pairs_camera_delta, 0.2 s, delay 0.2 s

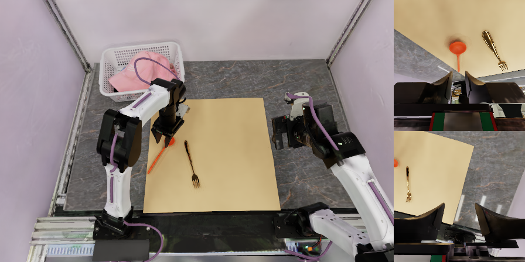R 285 12 844, -17 -24 96, 96 -25 11, 82. L -127 39 1002, -5 59 80, 87 42 -25, 32. Camera 963, -2 -48 -88

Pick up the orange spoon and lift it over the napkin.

R: position x=+0 y=+0 z=+0 rotation rx=+0.1 ry=+0.0 rz=+0.0 grip=+1 | L: position x=-2 y=+14 z=+23 rotation rx=+0.2 ry=+0.0 rz=-0.2 grip=+1
